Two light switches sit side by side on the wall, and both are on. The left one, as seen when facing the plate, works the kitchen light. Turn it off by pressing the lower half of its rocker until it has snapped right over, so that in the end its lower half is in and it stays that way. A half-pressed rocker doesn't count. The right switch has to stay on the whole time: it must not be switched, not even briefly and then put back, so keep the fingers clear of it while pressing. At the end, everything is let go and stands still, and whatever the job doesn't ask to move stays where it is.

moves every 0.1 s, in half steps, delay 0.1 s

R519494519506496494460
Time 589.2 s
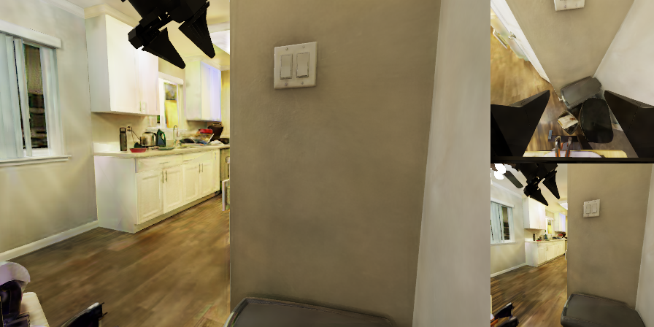C506 R480468372552567552571499430087

R537488539513494491460
R566478569523490483460
R587474590530486479460
R596470598533482478473
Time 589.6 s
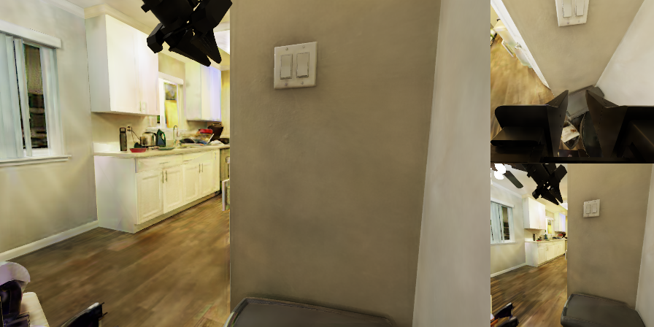C506 R492465384555554564575501434013

R593468598532482476488
R590466597534484475500
R591468599535484477500
R585470591532484479500
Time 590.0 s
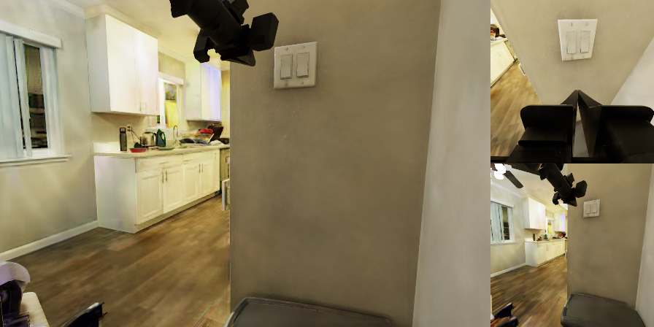C506 R511459404553528580583503444000

R578474583528486480500
R555478557519490485500
R537488539513492491500
R515490519507496496500
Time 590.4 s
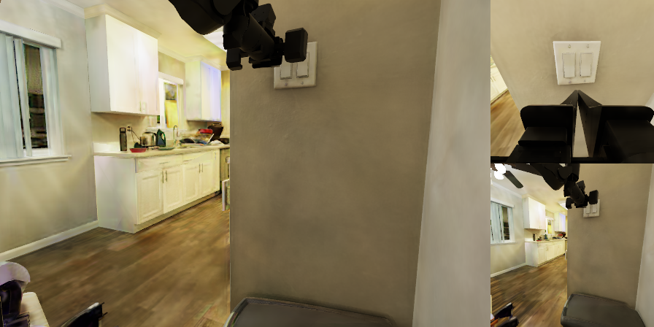C506 R523456416549511587587502451000

R506494506
hold
hold
R509500529
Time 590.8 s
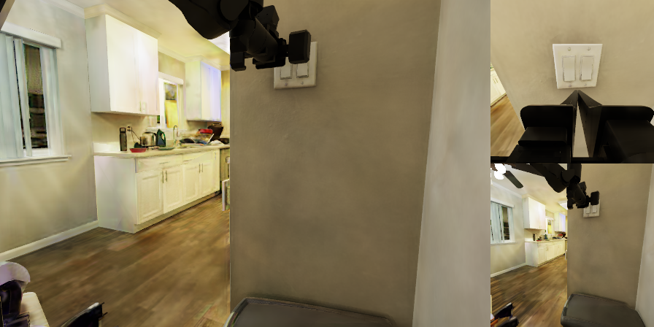C506 R524456417548509587587502451000

R516504560
R520506575
R524504575
R519502556
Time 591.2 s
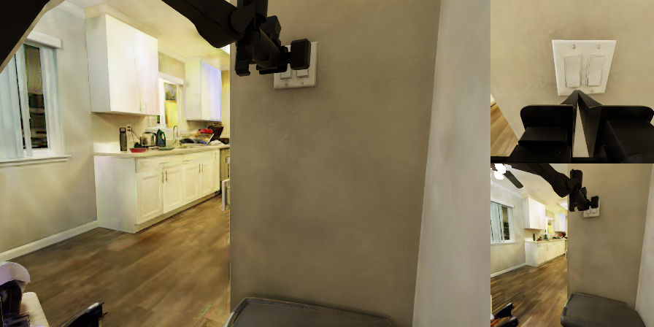C506 R528457430548509587587502451000

R512500535
R504500516
R503500505
hold
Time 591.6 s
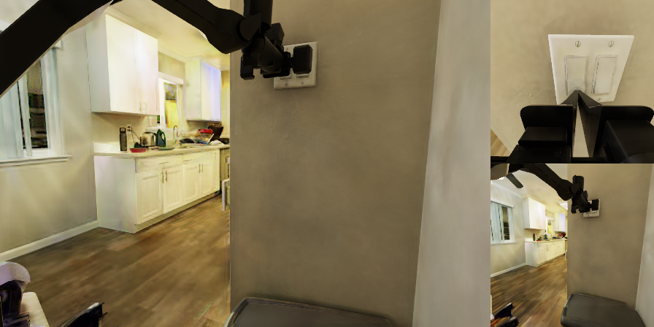C506 R530457435548510587587502451000

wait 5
R501500502
R502500504
R503502505
R504500503
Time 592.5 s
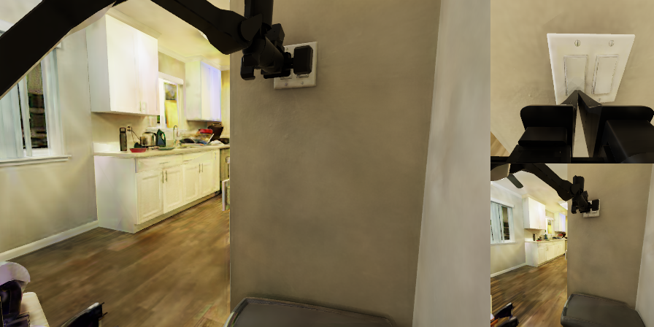C506 R530458435548510587587502451000

R502500504
hold
R500502504
R500500504
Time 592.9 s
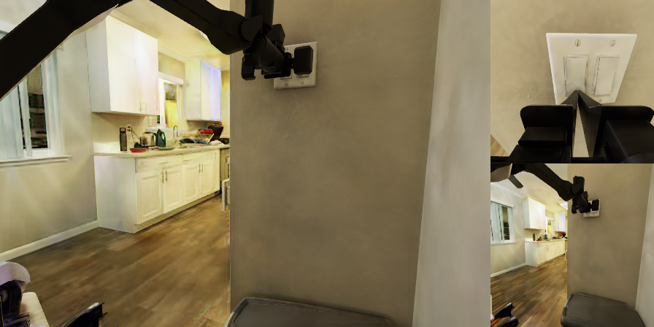C506 R530458436548510587587502451000

R502500504
R502500504
R500500500
R500500500
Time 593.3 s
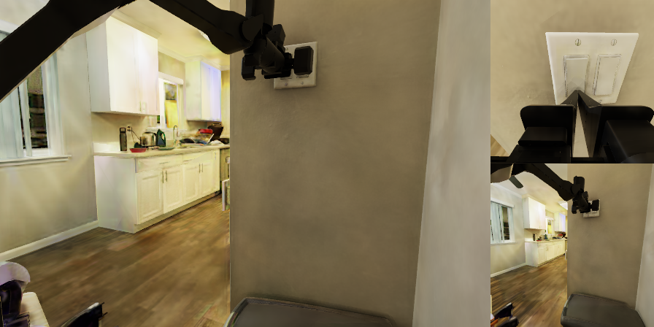C506 R530458436548510587587502451000

R498504501
R499500498
hold
R493502483
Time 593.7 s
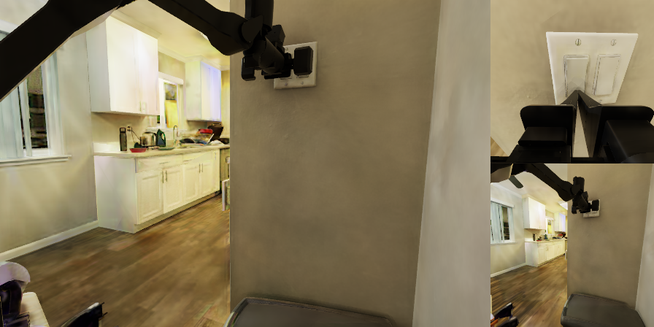C506 R530458436549509587587502451000

R486502469
R481502451498500501540
R477500440500500500540
R477500440500500500540
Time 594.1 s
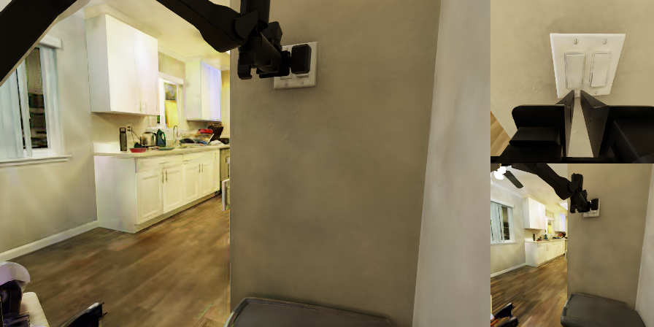C506 R527458428549510587587503451031

R480502445500500500540
R485500460500500500538
R489498474502500499526
R495498487
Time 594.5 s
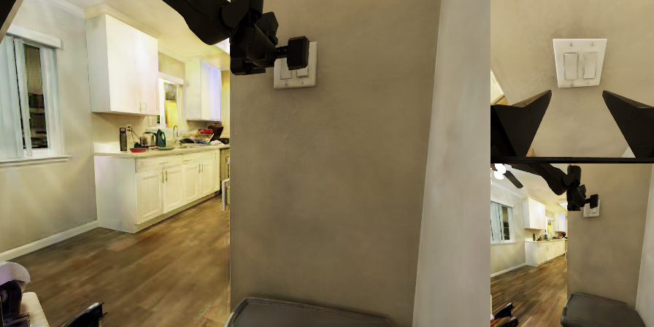C506 R523458419549510587587503451088

R498498496
hold
hold
hold
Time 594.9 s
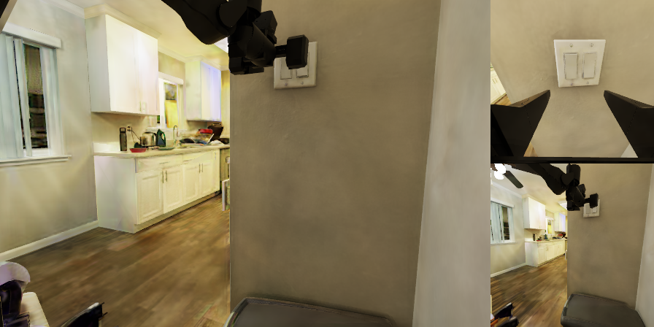C506 R523458419549510587587503451086

hold
hold
hold
hold
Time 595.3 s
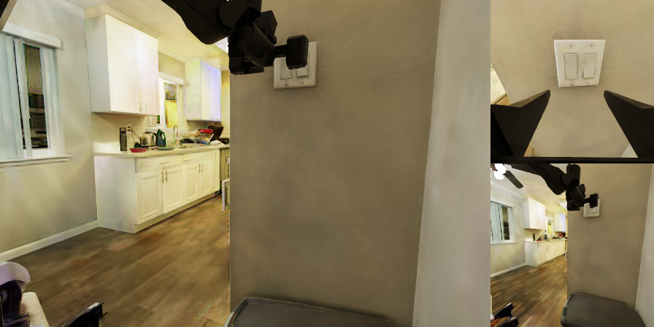C506 R523458419549510587587503451086

hold
hold
hold
hold
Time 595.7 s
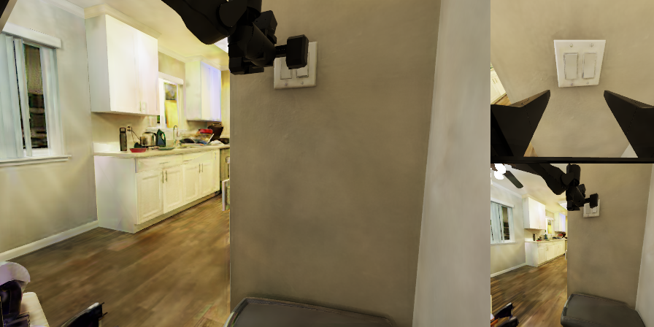C506 R523458419549509587587503451086

hold
hold
hold
hold
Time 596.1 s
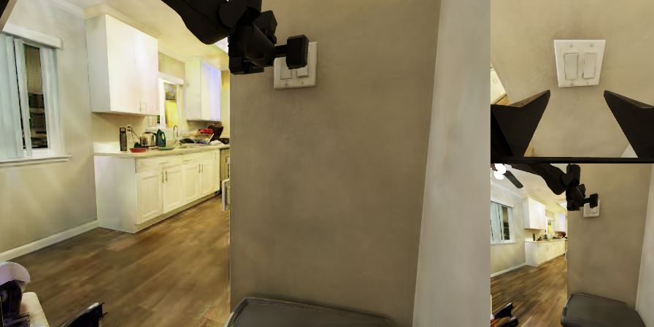C506 R523458419549509587587503451086

done
